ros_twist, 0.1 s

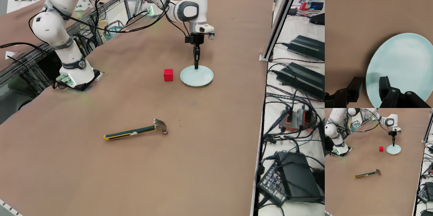R 617 309 23, 11 -33 -94, 30 -89 35, 30. Camera 851 -533 646, -34 57 -75, 91 41 -11

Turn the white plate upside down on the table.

twist: {linear: {x: 0.000, y: 0.000, z: 0.000}, angular: {x: 0.00, y: 0.00, z: 0.00}}
gripper: {position: 0.030}
